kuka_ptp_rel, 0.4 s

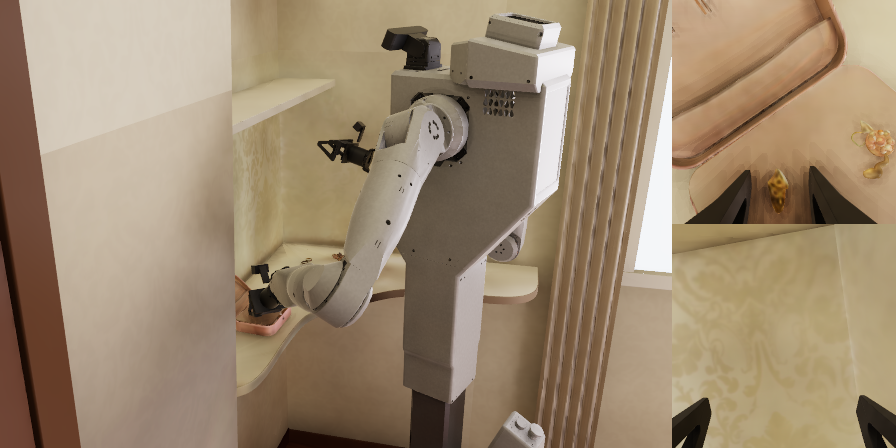R joints 11 -13 5 130 -25 -12 -4, 537 -172 420, 94 21 26, 27 -94 -20, 90. L joints -22 58 -21 -116 46 21 -18, 428 299 48, 72 -18 -67, -33 -94 -11, 35. Camera -704 1462 891, 56 -76 -34, -81 -59 0

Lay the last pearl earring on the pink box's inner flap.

R: GRIP(89.4)
L: PTP_REL {A1 0.94, A2 1.06, A3 0.33, A4 -4.73, A5 0.78, A6 3.75, A7 -1.15}
L: GRIP(35.9)
